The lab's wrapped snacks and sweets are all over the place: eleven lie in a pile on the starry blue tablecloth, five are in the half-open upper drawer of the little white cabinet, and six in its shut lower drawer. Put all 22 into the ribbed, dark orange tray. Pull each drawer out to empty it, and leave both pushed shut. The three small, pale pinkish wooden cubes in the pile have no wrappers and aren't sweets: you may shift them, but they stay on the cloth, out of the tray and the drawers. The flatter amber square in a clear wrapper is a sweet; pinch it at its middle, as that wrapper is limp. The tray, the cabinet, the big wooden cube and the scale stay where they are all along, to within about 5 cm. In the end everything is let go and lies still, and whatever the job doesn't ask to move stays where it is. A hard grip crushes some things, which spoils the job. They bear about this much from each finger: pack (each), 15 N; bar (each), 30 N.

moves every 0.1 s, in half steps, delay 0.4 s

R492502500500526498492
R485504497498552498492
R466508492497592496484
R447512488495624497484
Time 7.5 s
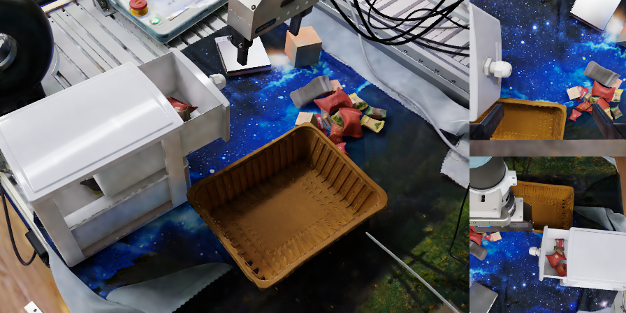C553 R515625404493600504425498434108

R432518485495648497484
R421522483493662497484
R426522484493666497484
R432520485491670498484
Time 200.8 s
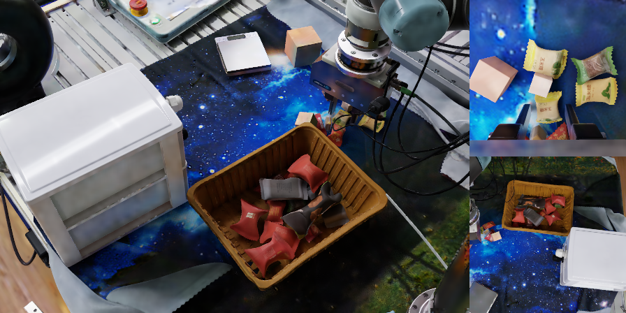C553 R556679415501600500423500564041

R500498500500500500492
R500498502500500502492
R500498502500500502492
R500498502502500502492
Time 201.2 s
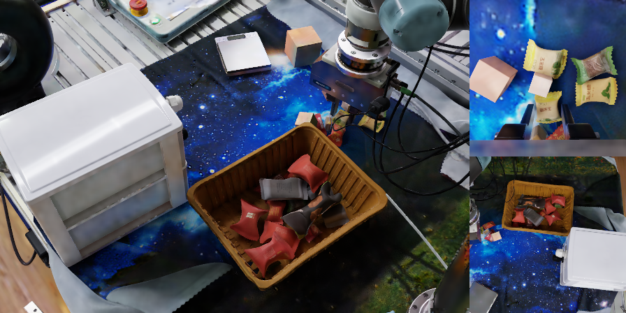C553 R556679414501600500423500564031

R500498502502500500495
R500498502502500500495
R500502500500500500506
hold
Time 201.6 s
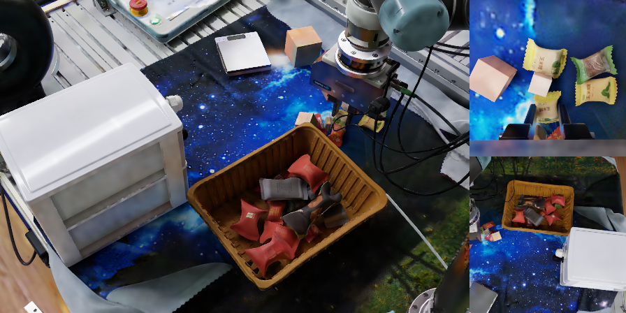C553 R556679414501600500423501564026

hold
hold
R502472498
R502442498
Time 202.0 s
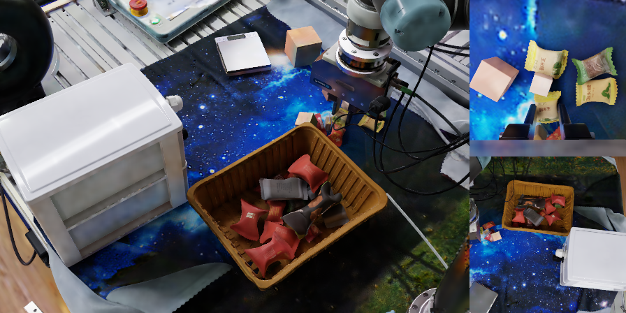C553 R556679415500600501423500564025

R499404496500494500500
R497374496500488500500
R483356477500474500500
R471344455500462500500
R439372404500450500500
R410402361500442500500
R389446326500438500500
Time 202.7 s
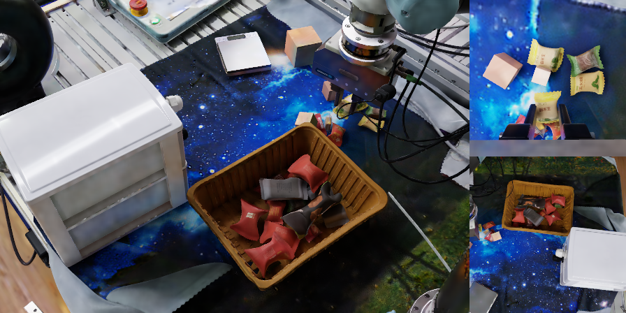C553 R556672414500600500422500563025

R377482304500438500500
R373500296500438500500
R375506296500438500500
R378510300500440500500
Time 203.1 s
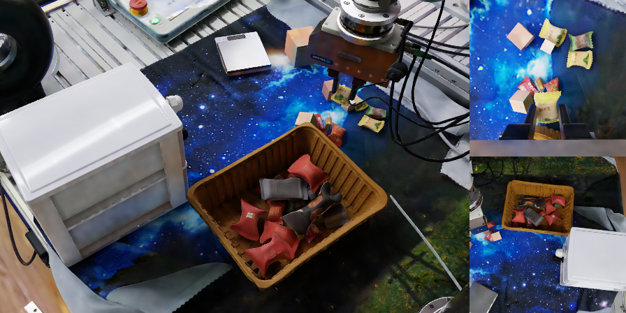C553 R551655407500600500413500550025

R381510303500442500500
R392530321500448500500
R404546339500452500500
R434574389500464500500
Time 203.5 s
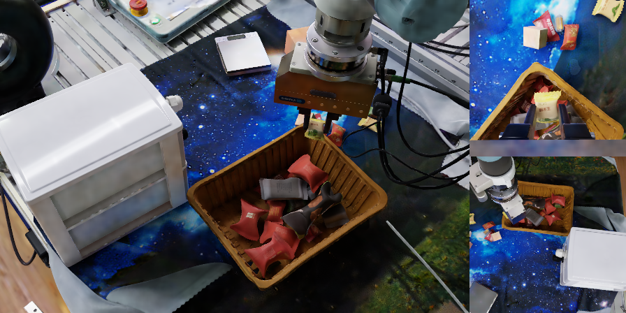C553 R534653381500600500403500523025

R460598432500472500500
R485594472500482500500
R500584498500490500500
R505558505
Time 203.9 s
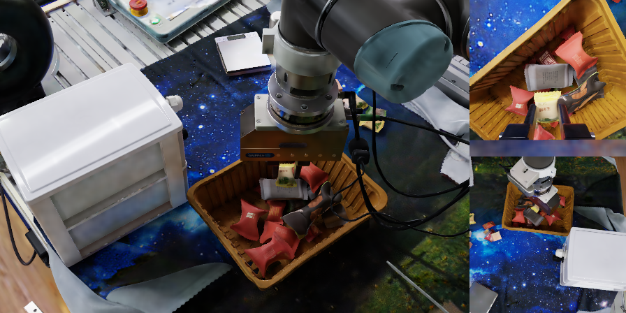C553 R522655362500600500400500502025

R505536505
R503518506
R503510504
R500504502500500500514
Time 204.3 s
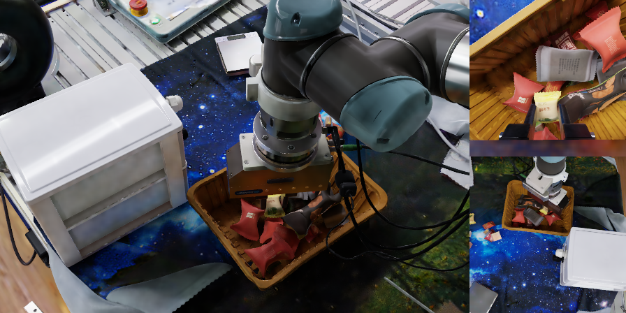C553 R517666354500600501400500492025

R500502502500500500512
R500500500500500500509
hold
hold
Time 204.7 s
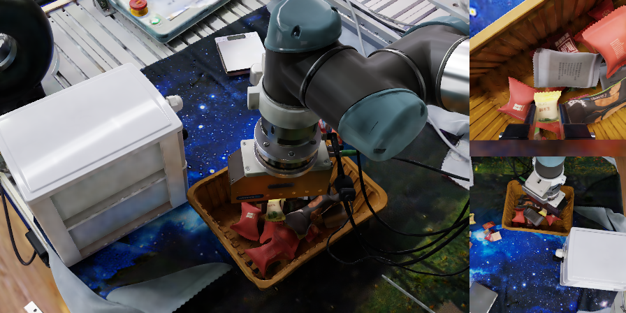C553 R518670355500600501400500491027

hold
hold
hold
hold
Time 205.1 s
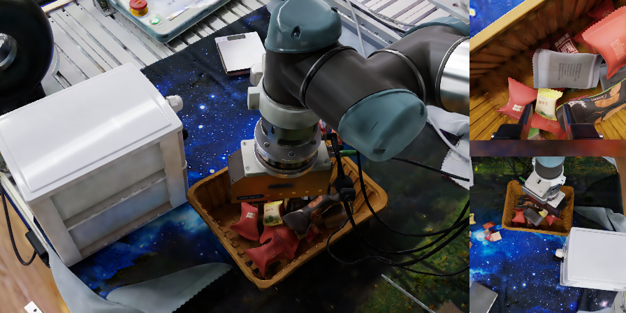C553 R518670355500600501400500491037

hold
R500468500
R500434502500502500500
R511410514500508500500
R521398524500514500500
R559418564500526500522
R593442600500536502522
R631470640500544502515
R657488667500548502500
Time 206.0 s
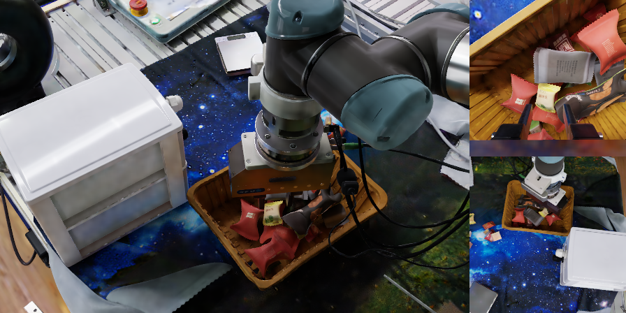C553 R519664355500600500400500492037

R669498677502554500500
R671502679500558500500
R671502679502560500500
R671502677500558500500
